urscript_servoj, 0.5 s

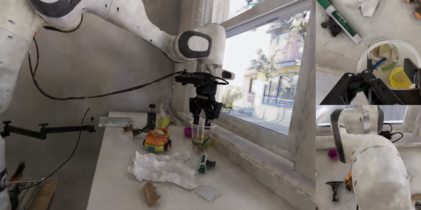R joints 6 20 -9 -91 3 110 -16, 658 -8 104, -2 0 -100, -25 97 0, 53. Camera 304 -579 255, 30 94 -14, 95 -29 8
servoj([0.1134, 0.3437, -0.1484, -1.5815, 0.0533, 1.9175, -0.2839])
rq_move(100)

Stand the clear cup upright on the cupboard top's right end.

servoj([0.1145, 0.3627, -0.1464, -1.6258, 0.0560, 1.9977, -0.2846])
rq_move(97)
